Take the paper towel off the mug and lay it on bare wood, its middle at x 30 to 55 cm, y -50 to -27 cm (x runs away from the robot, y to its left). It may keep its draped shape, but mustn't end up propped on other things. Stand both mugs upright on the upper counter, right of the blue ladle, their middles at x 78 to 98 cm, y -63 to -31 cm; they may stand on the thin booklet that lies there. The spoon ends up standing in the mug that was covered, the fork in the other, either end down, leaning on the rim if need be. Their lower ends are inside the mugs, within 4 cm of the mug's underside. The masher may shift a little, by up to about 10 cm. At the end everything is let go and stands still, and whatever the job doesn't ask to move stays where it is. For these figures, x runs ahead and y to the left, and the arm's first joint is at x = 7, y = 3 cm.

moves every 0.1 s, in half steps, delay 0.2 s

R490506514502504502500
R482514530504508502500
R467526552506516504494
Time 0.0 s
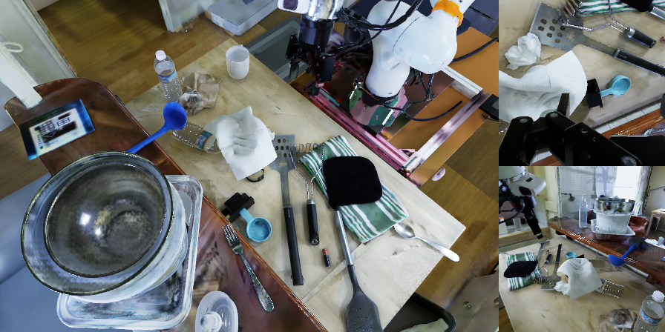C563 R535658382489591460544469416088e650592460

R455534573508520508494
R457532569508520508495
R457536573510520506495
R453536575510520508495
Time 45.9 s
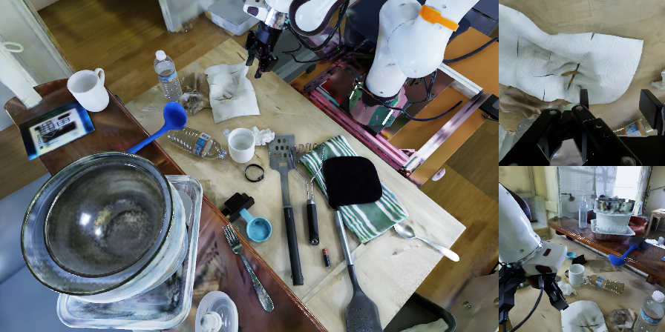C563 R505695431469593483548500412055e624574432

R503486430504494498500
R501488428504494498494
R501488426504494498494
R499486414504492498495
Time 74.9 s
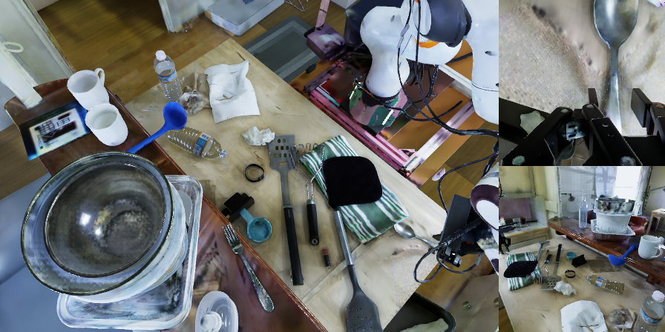C563 R630729302481597512551499586039e601590377

R502510504496498496492
R502510506
R502510506
R502510506
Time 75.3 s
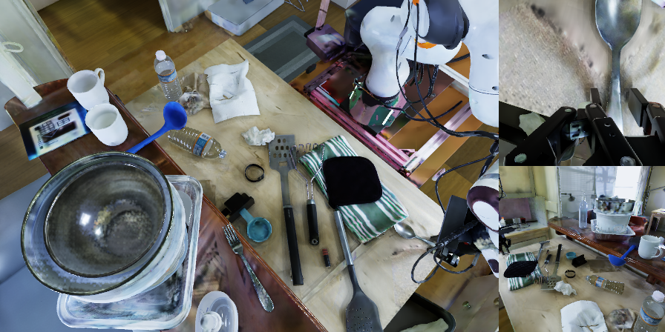C563 R630730302481597511550500586031e601590377

R504510508498500496469
R504510508498500496469
R504510508498500496471
R504510510498500496482
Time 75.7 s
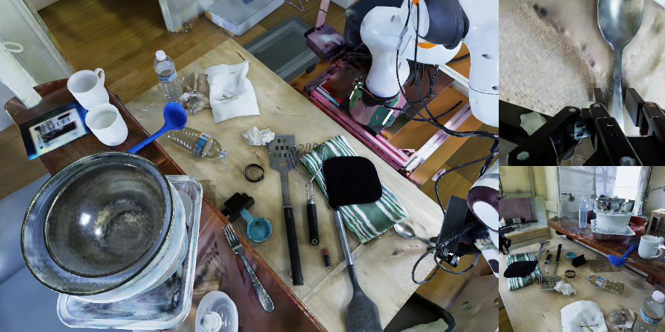C563 R630730302481598511550500587017e601590377

R504510512500500496486
R504510512500500496486
R504510512500500496486
R504510512
R504510512
R504510512
R504510512
R504510512
R504510512
R504510512
R504510512
R504510512
R504510512
R504510512
R504510512
R504490510
R506470510
R508432508
R508394506
R478364514496504498490
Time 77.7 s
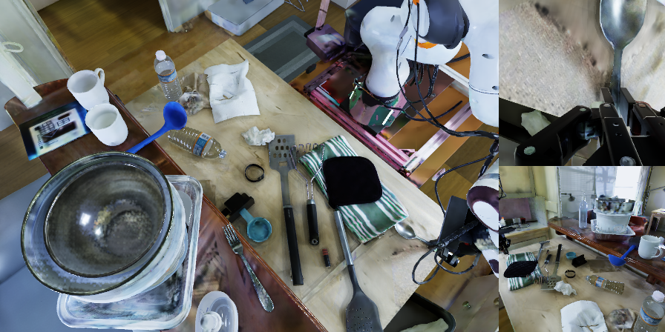C563 R631729301482598511551500586014e601589379

R446346525492510500490
R418370537490514504490
R403400549488516506490
R399428557488518506490
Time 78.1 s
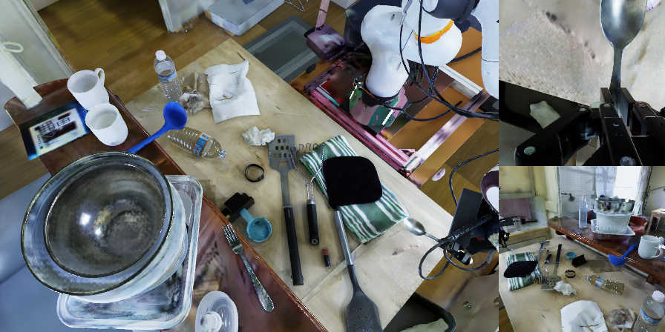C563 R628712300485599507555502583014e604583389

R427454551490514502490
R429458545488514502490
R424458541486514502490
R414454541484518502490
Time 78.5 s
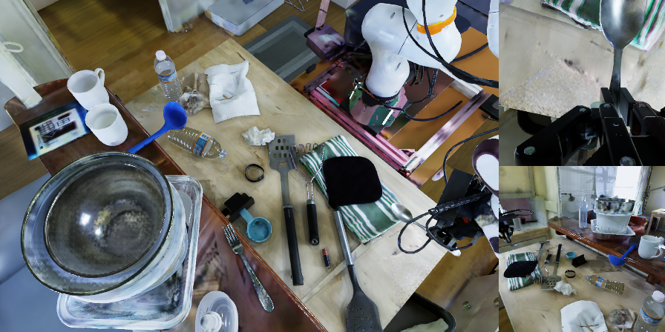C563 R614703306482598504564508577014e610576403

R430460535486514502490
R426460535486514502490
R426458535484514502490
R416456537482518502490
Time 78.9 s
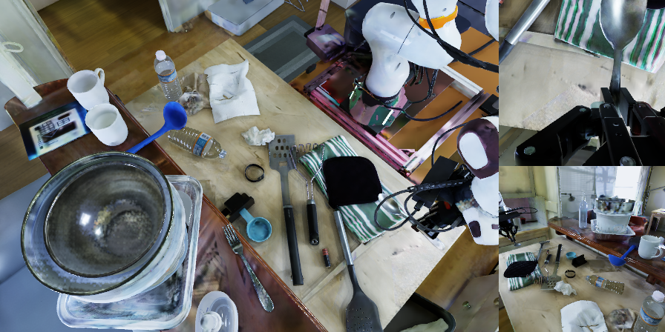C563 R604699309481598500570513570014e615574412

R430462533486514500490
R428462535486514502490
R426460535484514502490
R416458535482518502490
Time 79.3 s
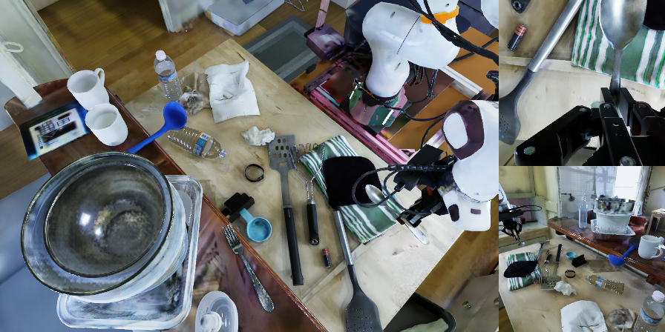C563 R594695312480598496576518563014e619574418

R432464531486514502490
R430462533486514502490
R428462533484516502490
R418458535482518500490
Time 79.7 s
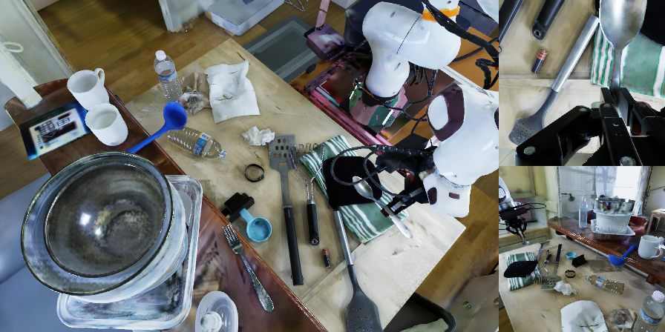C563 R583690316478597491581523553014e622574425

R432466531486514500490
R430464531486514502490
R428464531484514502490
R420460533482516502490
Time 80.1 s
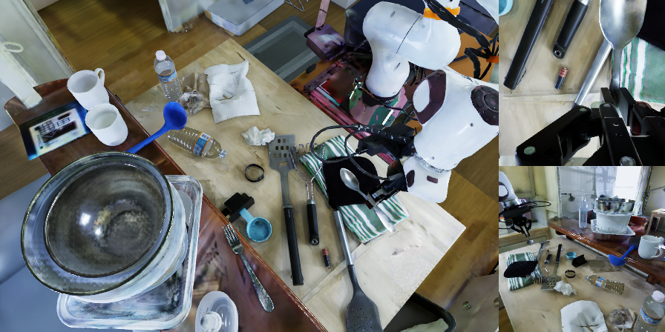C563 R572685319477596487586527544014e624574429

R434466529486512502490
R432464531486514502490
R430464531484516502490
R418460533482518502490
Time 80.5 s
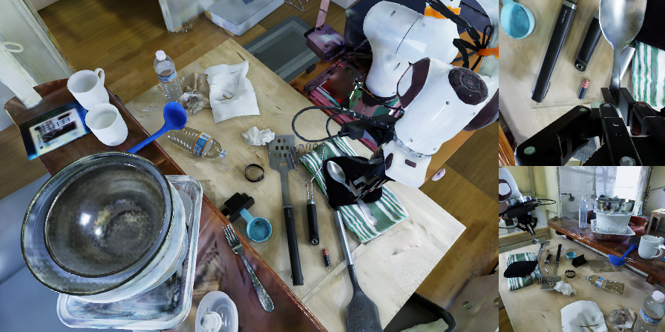C563 R562681323474595483589530534014e626574432

R434466529486514502490
R432466529486514502490
R430464529484516502490
R420460531482518502490
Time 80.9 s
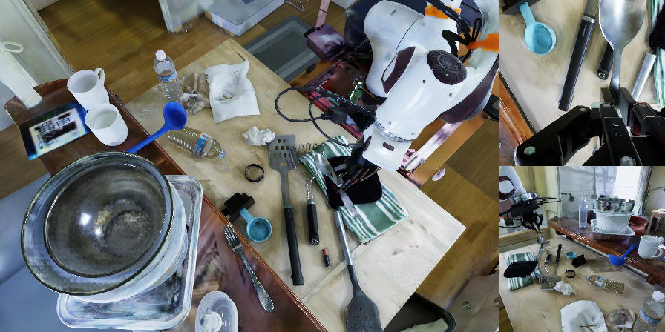C563 R552677326472594480591532525014e627575434

R434466527486514502490
R432466529486514502490
R430462527486514502490
R420458529484518502490
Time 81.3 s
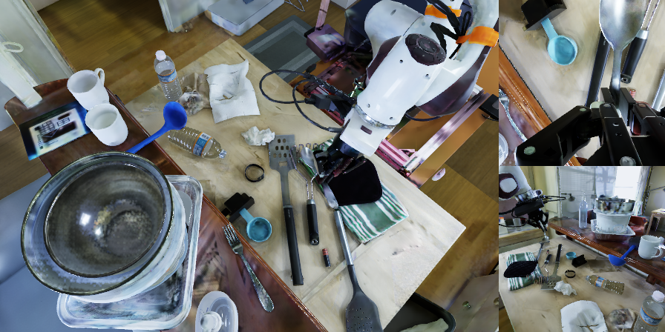C563 R542673330469592477593534514014e627575434

R434462523486514502490
R430460521486514502490
R426456519484514502490
R414452523482518504490
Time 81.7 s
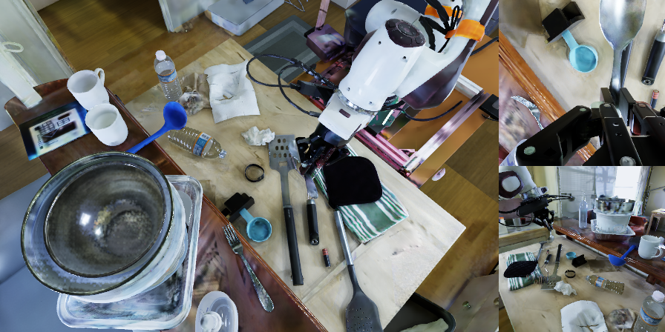C563 R532669334466591475593536503014e627575434

R430460517486514502490
R426460517486514502490
R422460515486514502490
R410456517484518502490
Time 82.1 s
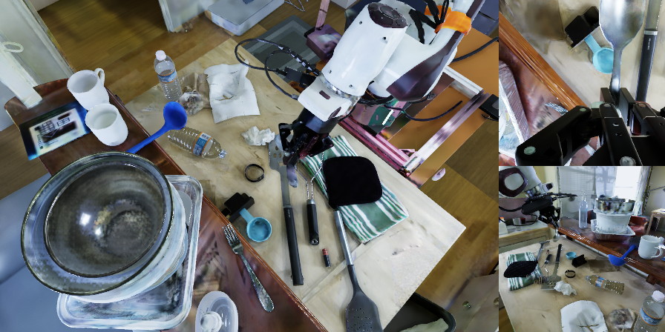C563 R522664338462588472593537492014e626575434

R424466513488514502490
R422466513486516502490
R418464513484516502490
R408458515482520502490
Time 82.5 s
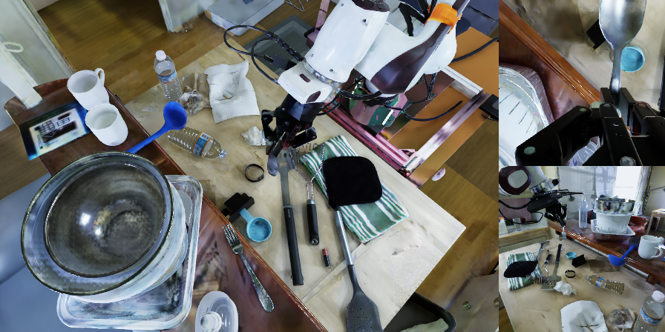C563 R512660341459586470591537482014e625574433

R424464513486516500490
R420462513486518500490
R416460511484518500490
R406456515482522502490
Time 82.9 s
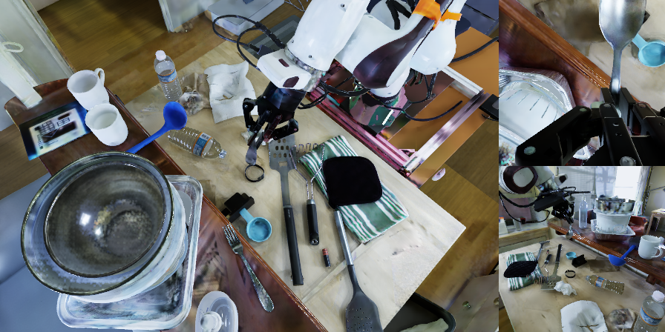C563 R501655344456584469589537472014e621574431

R422464511486518502490
R420464513486518502490
R416460513484520502490
R406454517482522502490
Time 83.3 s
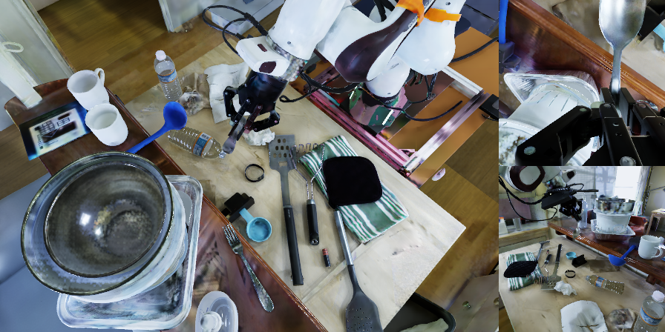C563 R490651348451581468585535461014e617573429

R422460513484518502490
R418462513484518502490
R412462513482520502490
R402458515482522502490
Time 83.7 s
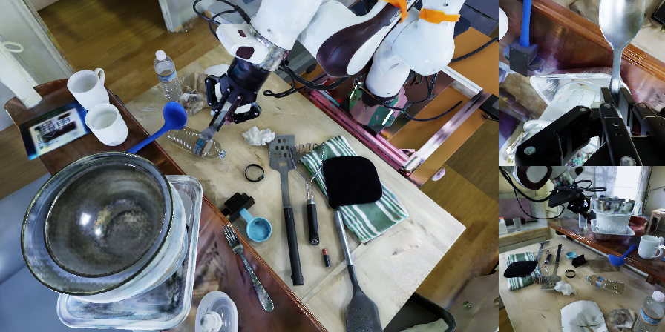C563 R479646351448579468581533451014e612573427

R418464513484518502490
R414464511484518502490
R410464511484518502490
R398460515482522502490
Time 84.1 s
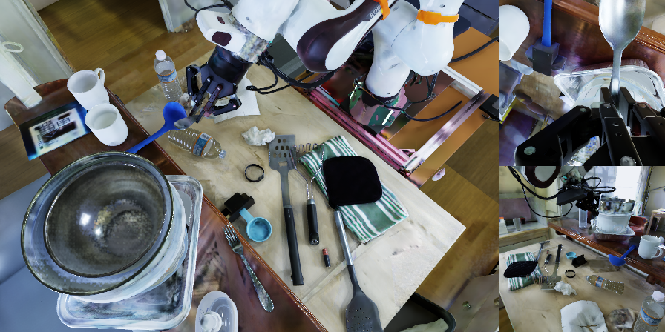C563 R469643354444576468575530442014e607573425

R414466511484518502490
R410466511484518504490
R406468511482520504490
R396464513482522504490
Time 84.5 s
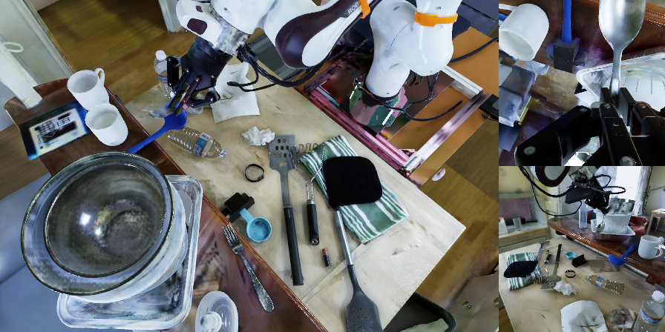C563 R458640357441574468569527433014e600574422

R412468511484518502490
R406470511484518504490
R402470509482520504490
R392468511480522504490
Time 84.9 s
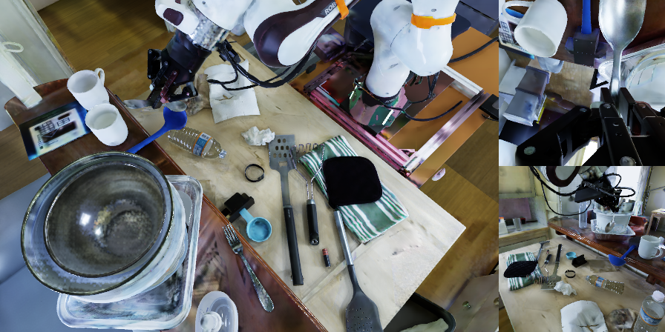C563 R447637359437572470562524426014e593575420

R408472509484518504490
R404474509484518504490
R398474509482518504490
R388472511482522504490
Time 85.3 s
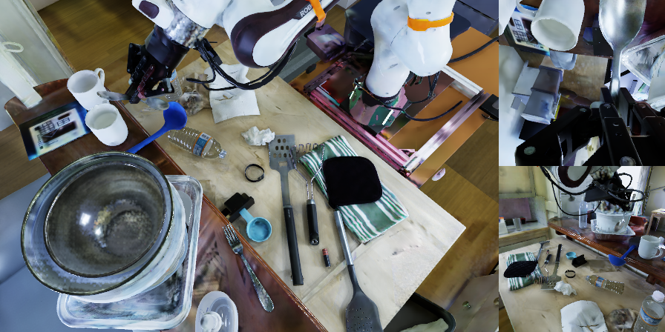C563 R436636361434569472555519419014e586577417

R406474511484518504490
R402476509484518504490
R396476509484520506490
R386474511482522506490
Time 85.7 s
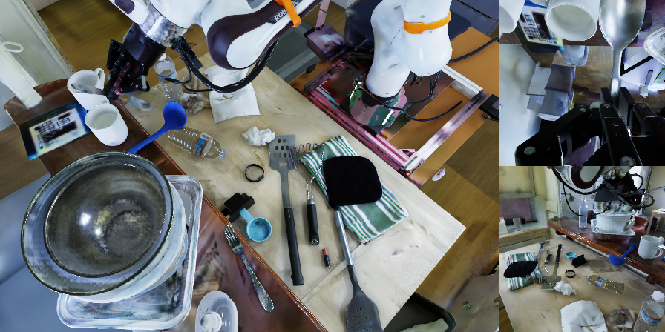C563 R424635363431567473547514413014e578581414

R404476509486518506490
R402478509486516506490
R408480507486516506490
R410478507486516506490
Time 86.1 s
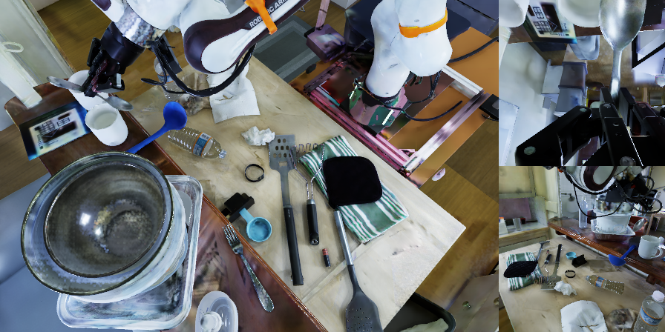C563 R413634365428565476539509408014e570585411

R416478507486516504490
R430478505490512504490
R440480505492510504490
R450480503492508502490
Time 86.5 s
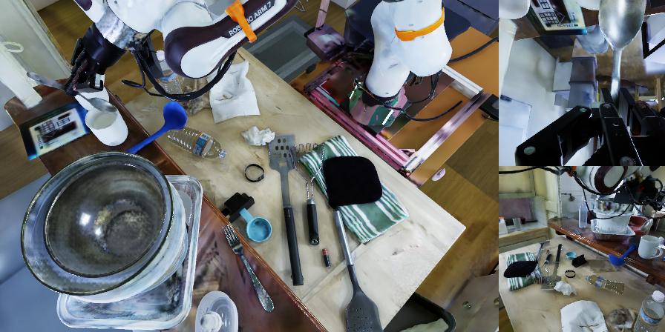C563 R404634366425563478532505405014e563590409

R456480505492506502490
R462480504494506500490
R464480504494506500490
R464482506494506500490
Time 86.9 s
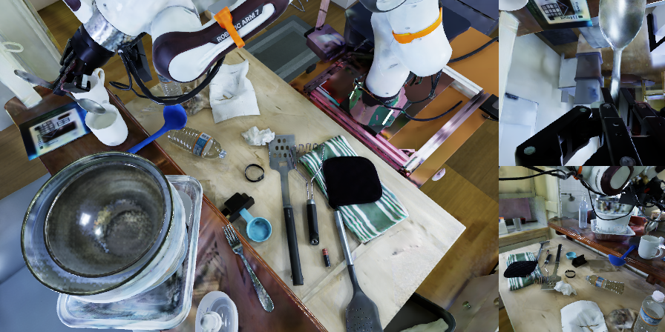C563 R399634366424561479529503405014e560593408

R464482506494506500490
R470482506494504500490
R478482504
R484482504
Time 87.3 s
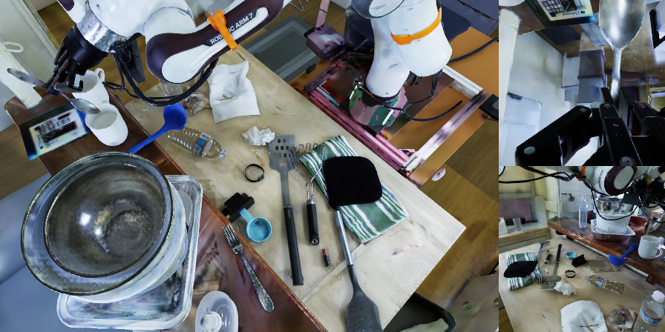C563 R396634366423561479528502404014e558595407

R486482506
R488482506
R488484506
R490486506
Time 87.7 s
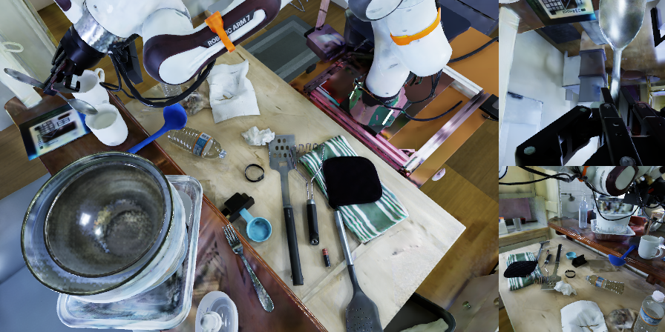C563 R396633366423561479527502404014e557596407

R492492506
R494496504
hold
hold
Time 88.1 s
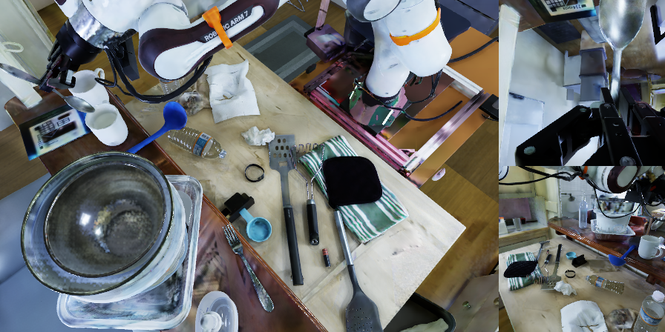C563 R394631367423561479526500403014e556597407

hold
hold
hold
hold
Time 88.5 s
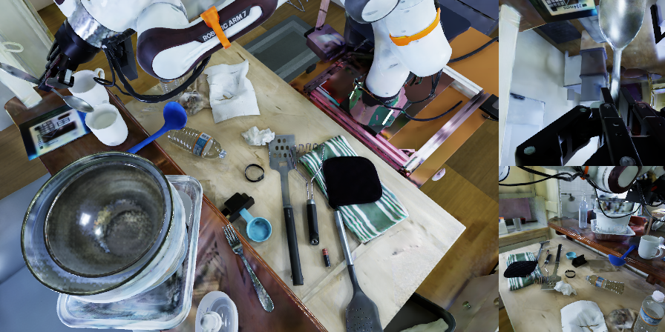C563 R394632367423561479526500403014e556597407

hold
hold
hold
hold
